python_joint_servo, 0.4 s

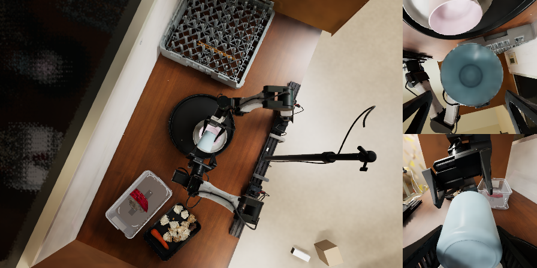R joints 20 108 43 55 -65 -8, 327 32 179, 8 99 -7, 100 -8 -2, 64. L joints 2 97 68 -53 65 -82, 320 103 200, 7 -91 -40, 97 -4 25, 93. Camera 317 151 1511, 4 -9 -100, -92 -39 0
right.servo_j([0.349, 1.886, 0.753, 0.963, -1.137, -0.132])
right.gripper.move(0.064)
left.servo_j([0.028, 1.698, 1.183, -0.925, 1.139, -1.426])
left.gripper.move(0.093)

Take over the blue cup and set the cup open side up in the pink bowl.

right.gripper.move(0.058)
left.servo_j([-0.049, 1.715, 1.091, -0.656, 1.112, -1.625])
left.gripper.move(0.094)
